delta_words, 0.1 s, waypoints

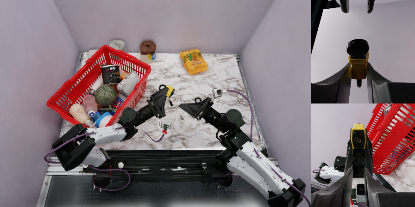R 133 664 350, -76 -10 64, 20 90 39, 20. L 61 652 406, 85 -33 41, 18 91 37, 25. Camera 973, 2 88 47, 100 -2 0

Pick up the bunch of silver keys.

R right 2 down 47 away 9 tipnear 11 tipright 11 open 13 L left 2 up 2 away 7 tipnear 7 cw 1 tipright 4 close 25
